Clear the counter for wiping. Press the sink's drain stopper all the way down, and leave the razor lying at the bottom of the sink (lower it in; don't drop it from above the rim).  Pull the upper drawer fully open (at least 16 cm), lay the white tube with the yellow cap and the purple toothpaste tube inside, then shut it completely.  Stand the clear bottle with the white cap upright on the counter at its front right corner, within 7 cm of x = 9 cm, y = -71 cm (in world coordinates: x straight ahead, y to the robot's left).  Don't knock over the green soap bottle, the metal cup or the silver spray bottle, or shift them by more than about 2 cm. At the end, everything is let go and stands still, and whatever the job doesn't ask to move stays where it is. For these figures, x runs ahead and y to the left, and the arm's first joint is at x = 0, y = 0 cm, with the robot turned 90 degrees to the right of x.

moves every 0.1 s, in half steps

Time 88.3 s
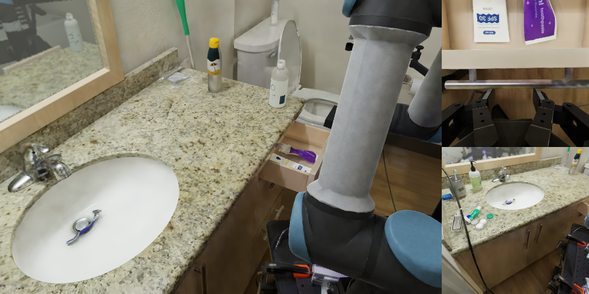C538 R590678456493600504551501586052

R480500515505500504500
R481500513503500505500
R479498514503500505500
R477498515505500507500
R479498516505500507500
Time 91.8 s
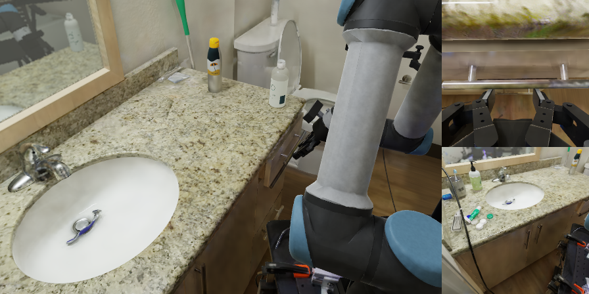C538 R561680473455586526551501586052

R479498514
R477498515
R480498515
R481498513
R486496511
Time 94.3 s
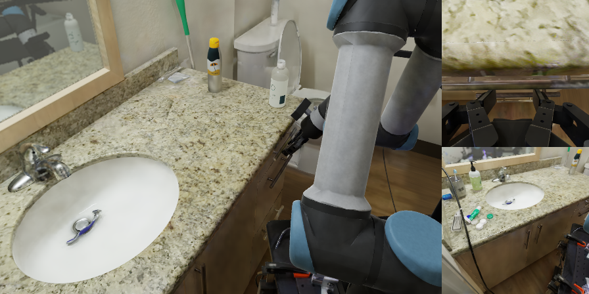C538 R553681477455586525551502586052

hold
R496496505
R511476496500500500533
R526456487501500498533
R536426481495500491533
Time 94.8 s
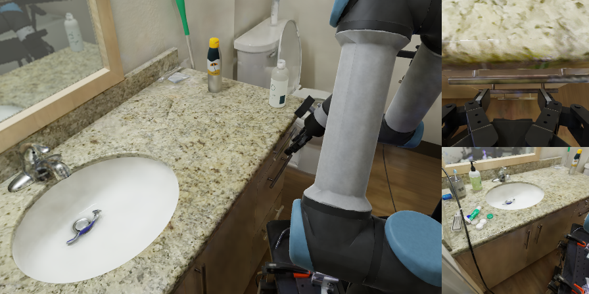C538 R556677476456586525551502586071

R534410481491500482520
R532396482489500478507
R532396482489500478500
R531396484489500478500
R531396484489500478500
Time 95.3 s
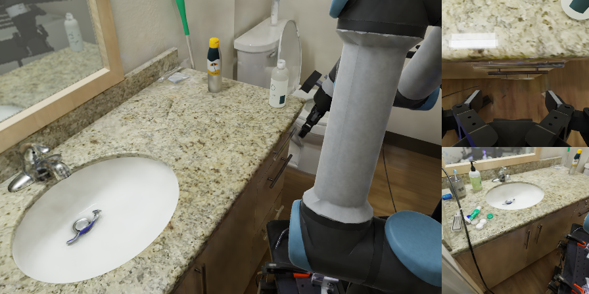C538 R564655471470594516551502586085

R519434492493500487500
R508470496497500495500
R499496502
R499496502
hold
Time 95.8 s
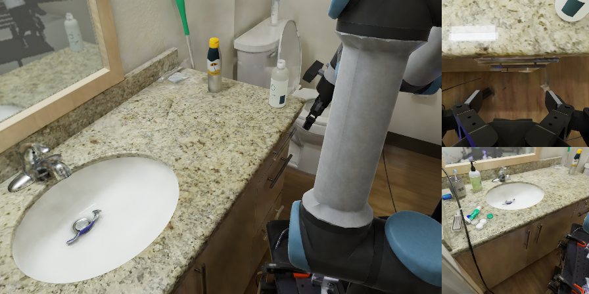C538 R565649470474596514551502586085

hold
hold
hold
hold
hold
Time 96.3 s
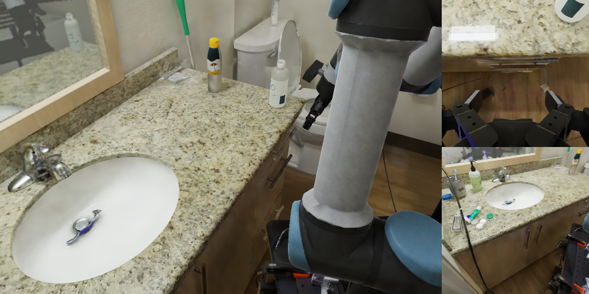C538 R565649471474596514551502586085

hold
hold
hold
hold
hold
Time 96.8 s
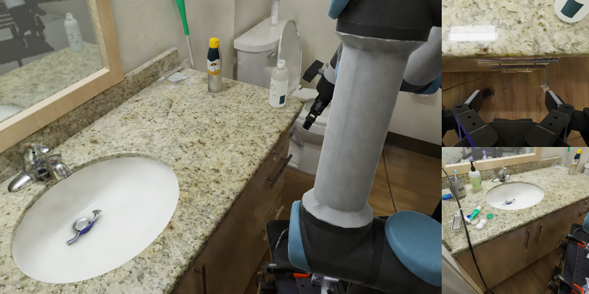C538 R565649471474596514551501586085

hold
hold
hold
hold
hold
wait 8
done
